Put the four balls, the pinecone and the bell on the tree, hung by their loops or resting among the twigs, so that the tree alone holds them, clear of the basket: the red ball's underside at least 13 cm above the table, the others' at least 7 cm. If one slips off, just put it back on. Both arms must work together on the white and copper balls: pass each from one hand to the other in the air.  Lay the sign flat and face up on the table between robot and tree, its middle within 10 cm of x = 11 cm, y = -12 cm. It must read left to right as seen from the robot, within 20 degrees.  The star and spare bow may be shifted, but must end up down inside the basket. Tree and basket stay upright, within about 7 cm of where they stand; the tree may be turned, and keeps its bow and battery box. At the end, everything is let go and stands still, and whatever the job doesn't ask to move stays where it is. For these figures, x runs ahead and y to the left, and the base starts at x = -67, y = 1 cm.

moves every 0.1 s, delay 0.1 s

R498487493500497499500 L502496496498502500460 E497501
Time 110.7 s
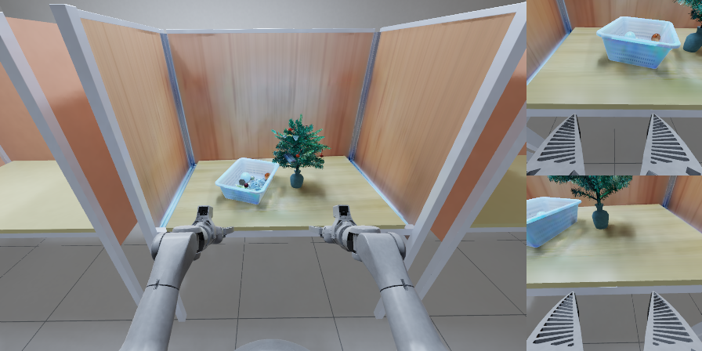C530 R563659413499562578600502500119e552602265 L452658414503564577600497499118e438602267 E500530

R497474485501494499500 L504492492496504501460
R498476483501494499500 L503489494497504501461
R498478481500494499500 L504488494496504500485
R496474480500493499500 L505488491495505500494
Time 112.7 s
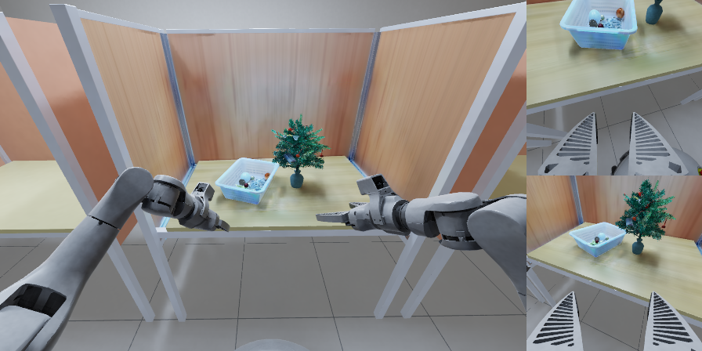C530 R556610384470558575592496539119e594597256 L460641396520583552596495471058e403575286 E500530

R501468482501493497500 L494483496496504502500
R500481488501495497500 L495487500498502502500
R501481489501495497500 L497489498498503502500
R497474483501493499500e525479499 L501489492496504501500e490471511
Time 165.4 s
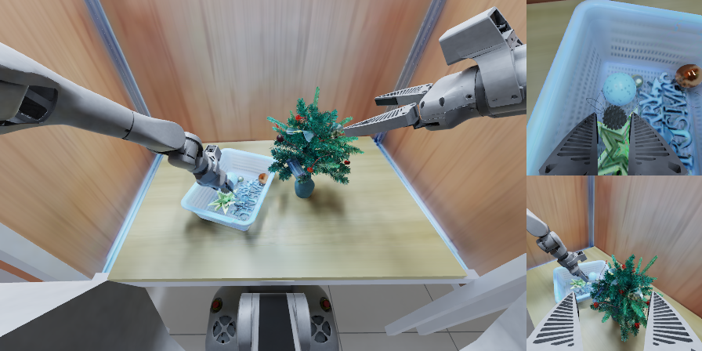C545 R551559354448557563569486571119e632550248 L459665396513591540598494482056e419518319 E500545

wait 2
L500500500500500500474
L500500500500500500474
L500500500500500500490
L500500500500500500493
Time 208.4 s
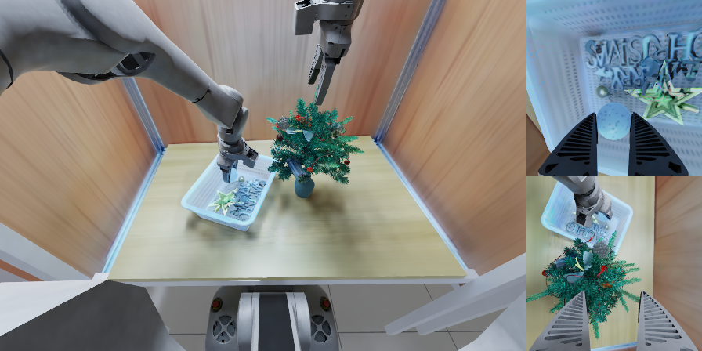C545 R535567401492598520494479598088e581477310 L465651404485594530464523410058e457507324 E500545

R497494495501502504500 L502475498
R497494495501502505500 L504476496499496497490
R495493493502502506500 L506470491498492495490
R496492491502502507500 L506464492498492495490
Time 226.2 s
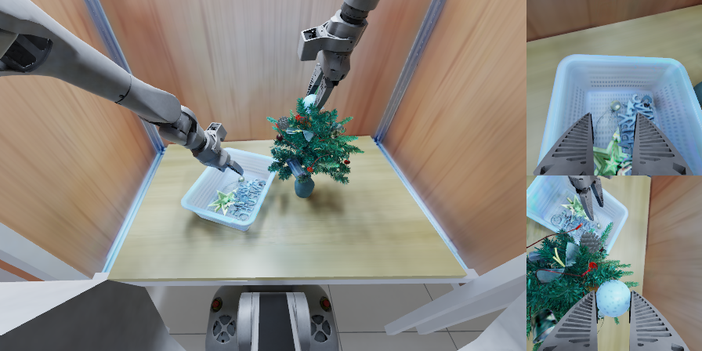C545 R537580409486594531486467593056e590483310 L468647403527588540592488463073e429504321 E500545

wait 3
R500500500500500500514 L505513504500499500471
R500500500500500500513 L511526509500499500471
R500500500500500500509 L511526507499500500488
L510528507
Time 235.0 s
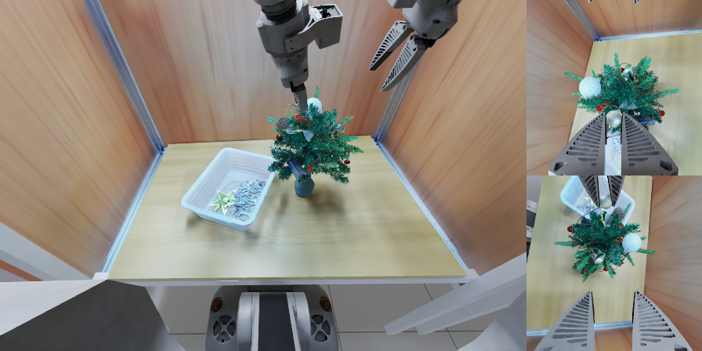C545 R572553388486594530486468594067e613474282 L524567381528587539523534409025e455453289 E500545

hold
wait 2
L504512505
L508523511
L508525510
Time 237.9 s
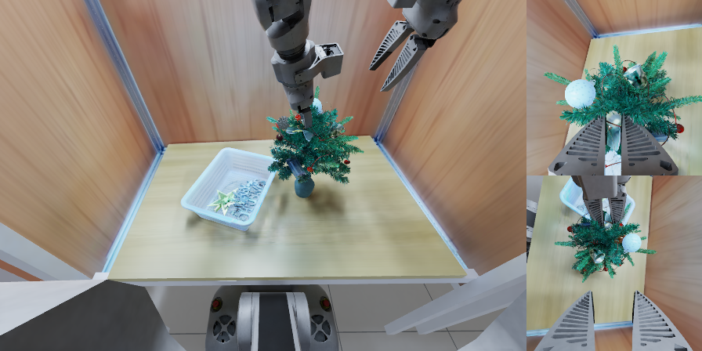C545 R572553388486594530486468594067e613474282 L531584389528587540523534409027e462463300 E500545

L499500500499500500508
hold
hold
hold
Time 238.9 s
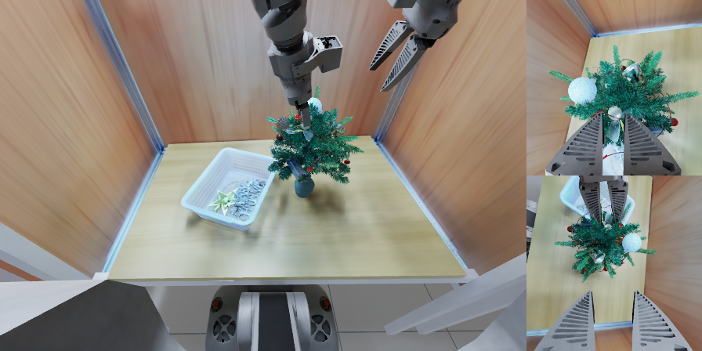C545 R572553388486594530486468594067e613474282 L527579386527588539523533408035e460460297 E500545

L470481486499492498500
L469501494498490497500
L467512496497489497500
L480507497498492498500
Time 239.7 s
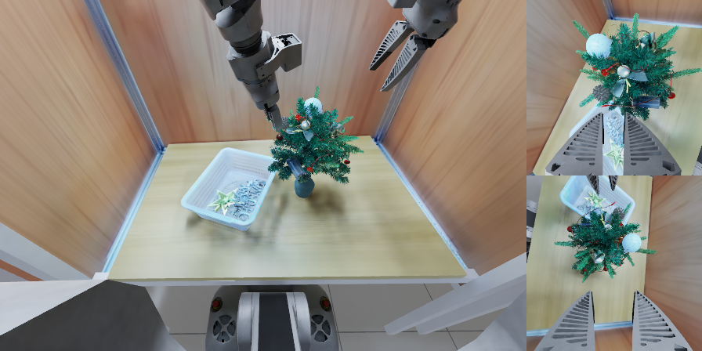C545 R571553388486594530486468594067e613474282 L505581381522589540546526415035e446455293 E500545

L487518500498493497500
L483524502497491497500
L479529501496489497500
L487520501498492498500
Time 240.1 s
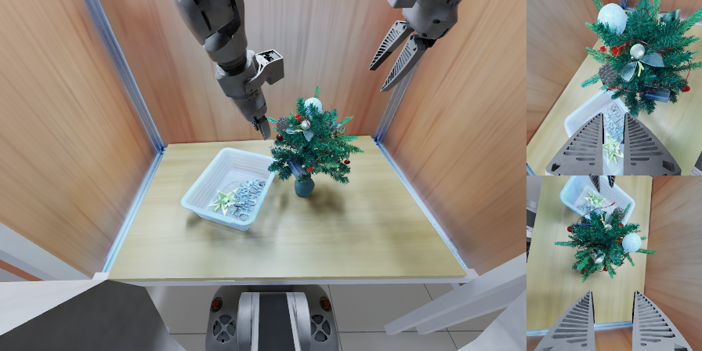C545 R571553388486594530486468594067e613474282 L497590382520590539557522421035e442458296 E500545

L489521502498492498500
L487528503497490497500
L484533504496489497500
L491522504498493498500
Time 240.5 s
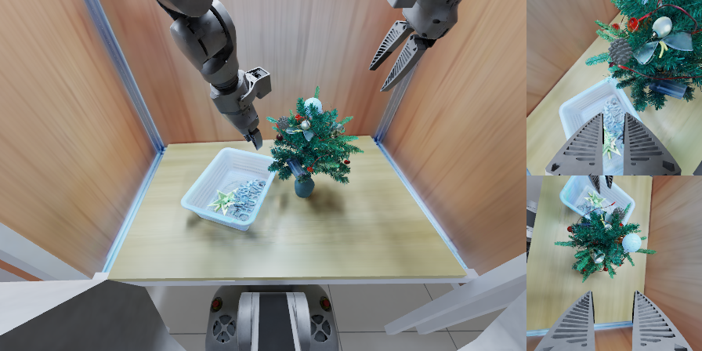C545 R571553388486594530486468594067e613474282 L491600383517591538568517428035e440463301 E500545

L493523504498492498500
L491529506497490497500
L488535507497489497500e494525519
L493524505498492498500
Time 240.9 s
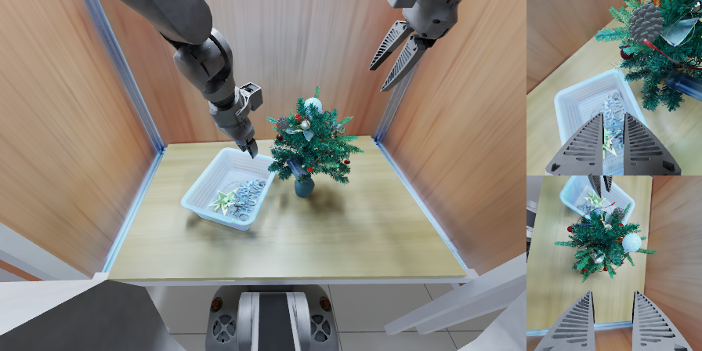C545 R571553388486594530486468594067e613474282 L487611385515592537577512437035e440469307 E500545

L496525504498492498500
L497529508498490497500
L495536507497489497500
L496526504497492498500
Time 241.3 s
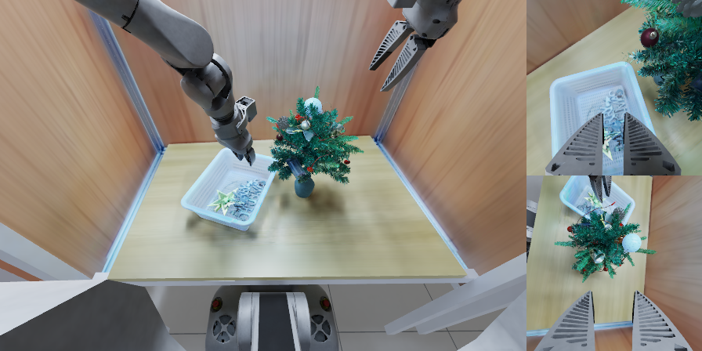C545 R571553388486594530486468594067e613474282 L484622388514592536585508447035e439478313 E500545

L497526505497492498500
L498529508498490498500
L499529506498491498500
L501524504498493498500
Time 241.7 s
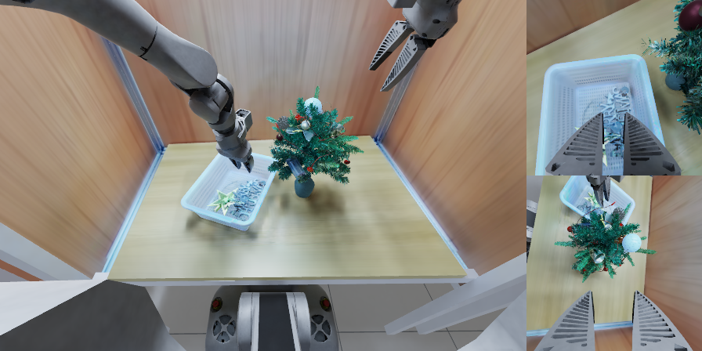C545 R571553388486594530486468594067e613474282 L482633390512593534591504458035e440486318 E500545

L501519505498494498500
L501515504499495499500
L502512503499496499500
L502509503499497499500
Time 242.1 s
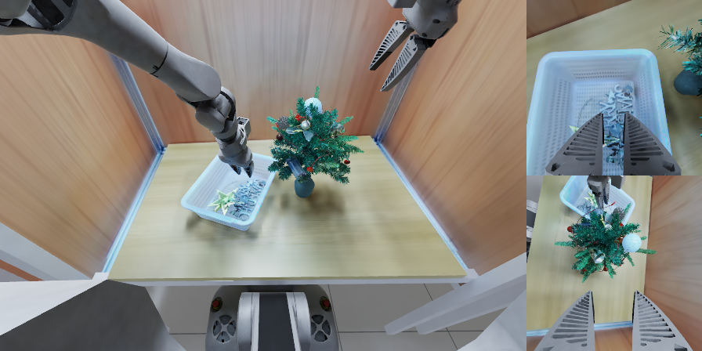C545 R571553388486594530486468594067e613474282 L481640392511594533594501465035e442493320 E500545

L502507502
L502506501500498499500
L503505501
L502504502500498499500
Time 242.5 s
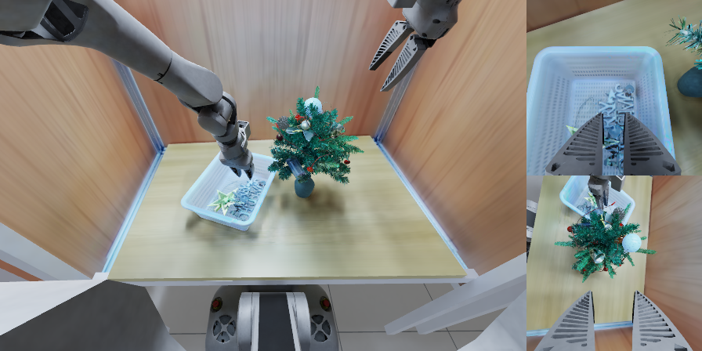C545 R571553388486594530486468594067e613474282 L481643392510594532595500468035e443496321 E500545

L501504503499497499500
L502504503
L502503501
L502501499
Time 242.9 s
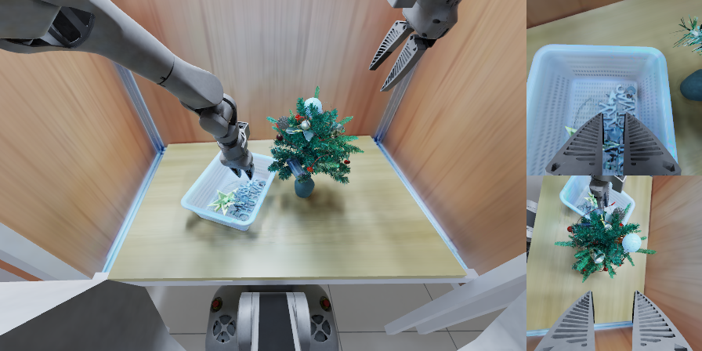C545 R571553388486594530486468594067e613474282 L481645393510594532596500470035e443497322 E500545

L502499499
L502499500
L502499500
L502499500
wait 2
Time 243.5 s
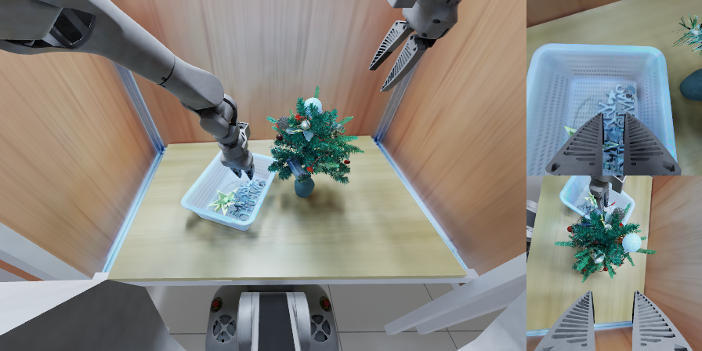C545 R571553388486594530486468594067e613474282 L482645393511594532596499471035e443498322 E500545

hold
hold
L504512508500500500540
L508524515501500500540
L509527512500500500540
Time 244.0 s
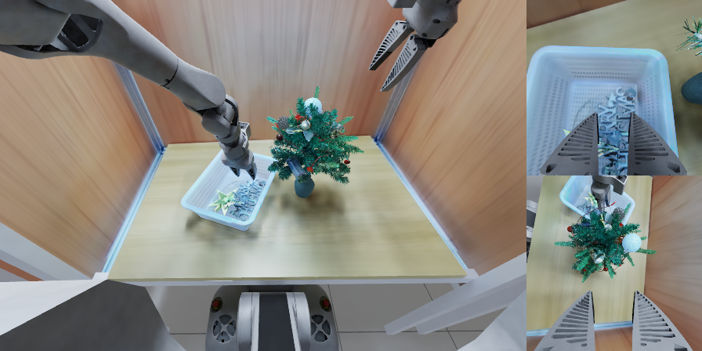C545 R571553388486594530486468594067e613474282 L482647396510594532596500471062e445500323 E500545

L506526507500501500537
L503524504500501500525
L501522502500500500509
L501518502
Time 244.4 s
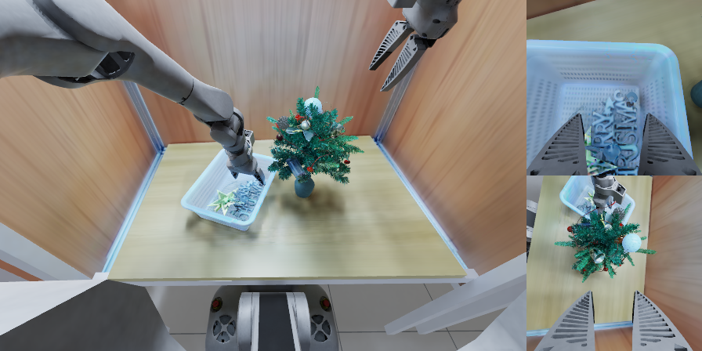C545 R571553388486594530486468594067e613474282 L485657399510594532596499471106e450509325 E500545

L500513502
L499510501
L499509501
L499509501
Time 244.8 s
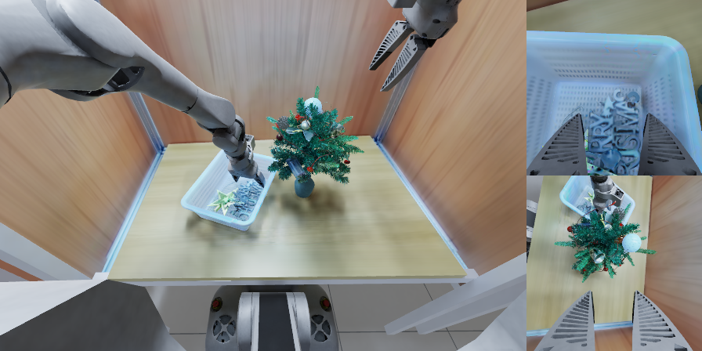C545 R571553388486594530486468594067e613474282 L485661399510594532596499471106e451514325 E500545

L499508502
L498507501
L498507501
L499507501
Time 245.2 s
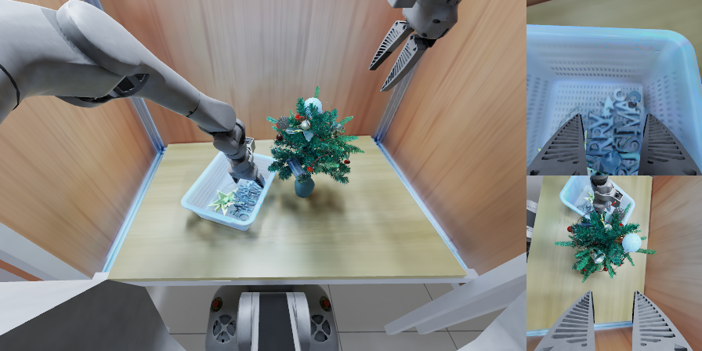C545 R571553388486594530486468594067e613474282 L485664400510594532596499471106e452516325 E500545

L499506501
L499503501
L499501501
hold
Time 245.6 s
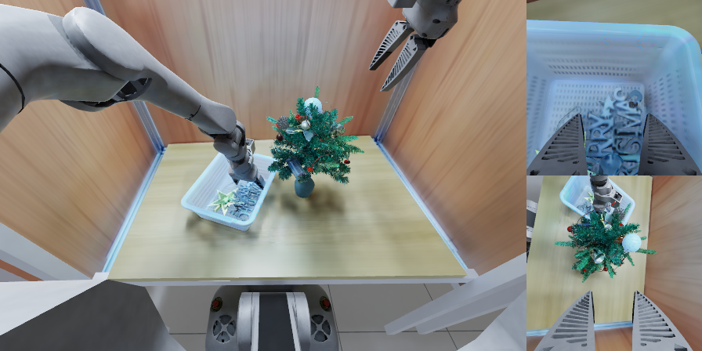C545 R571553388486594530486468594067e613474282 L485665400510594533596499471106e453517326 E500545

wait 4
L499503500500501501500
L499505500
L499505499
L499504499
L499504500
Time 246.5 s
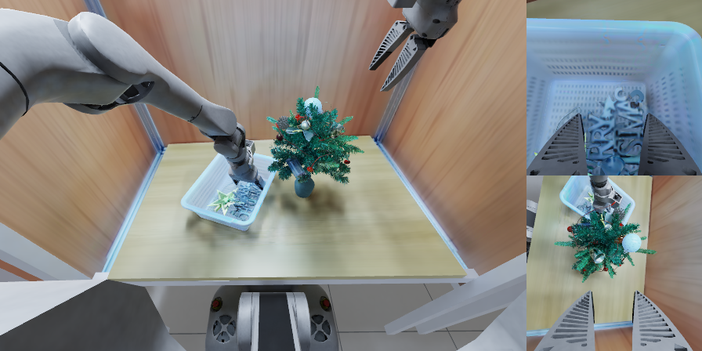C545 R571553388486594530486468594067e613474282 L485667400510594533595500470106e453519326 E500545

L500504499
L500503498
L499503499
L499503500
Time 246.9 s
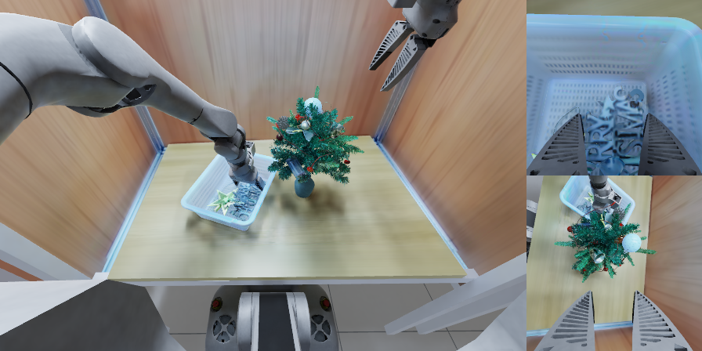C545 R571553388486594530486468594067e613474282 L485668400510594533595500470106e454520326 E500545

L499502500
L500502500
L500500500
L500500500
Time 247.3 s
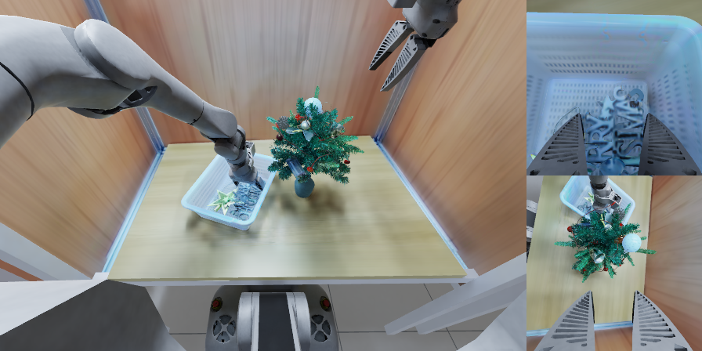C545 R571553388486594530486468594067e613474282 L485668400510594533595500470106e454520326 E500545

hold
hold
hold
L500500499500500500474
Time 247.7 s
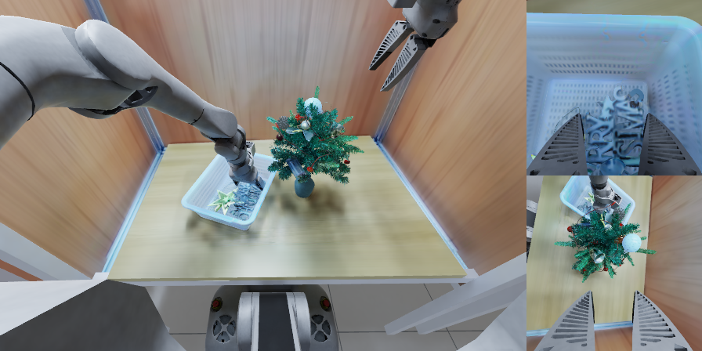C545 R571553388486594530486468594067e613474282 L485668401510594533595500470106e454520325 E500545

L500500499500500500474
L498500499500500500482
L498499500500500500482
L498500500500500500482
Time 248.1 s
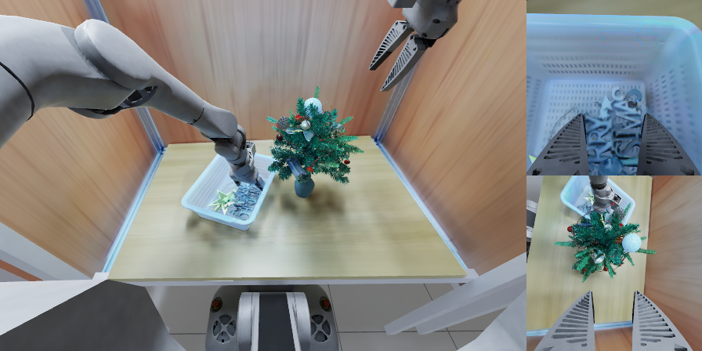C545 R571553388486594530486468594067e613474282 L485668401511594533595500470099e453520326 E500545

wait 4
L498494500502500497490
L496487500504500493490
L495481502506500489490
L494477504507500487490
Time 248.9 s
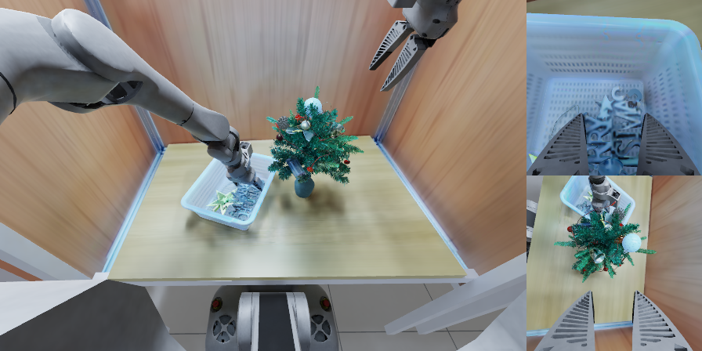C545 R571553388486594530486468594067e613474282 L484666399517592536595495469099e447517325 E500545

L493476503507500487490
L493475504508500488490
L494475503509501488490
L494475502509501488490
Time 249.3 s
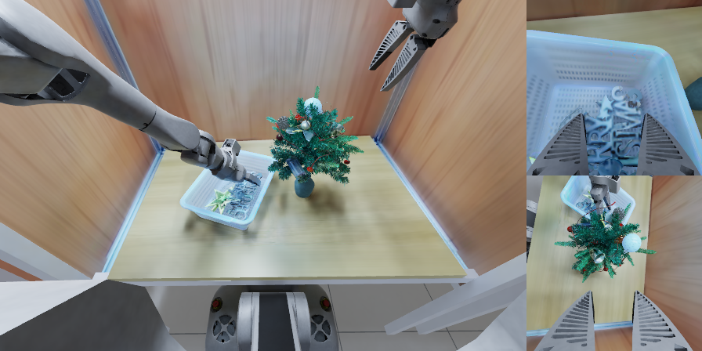C545 R571553388486594530486468594067e613474282 L482658399533584544592482466099e432513323 E500545

L494476502509501488490
L494475502509501488490
L497471509509501490490
L500467517508501491490
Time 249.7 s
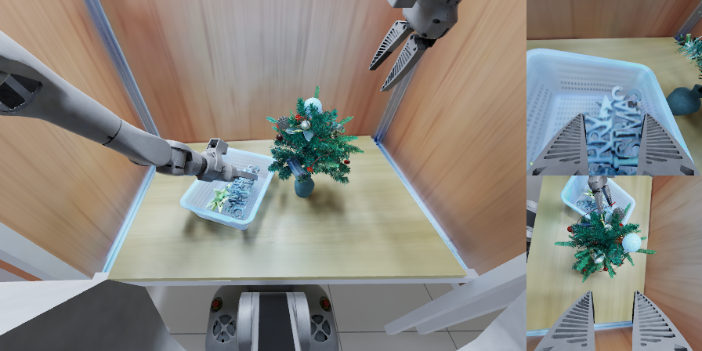C545 R571553388486594530486468594067e613474282 L480649399547571552587472460099e420513319 E500545

L504467526505500495490e489495494
L506469532503499498490e498491498
L507470533
L508471532
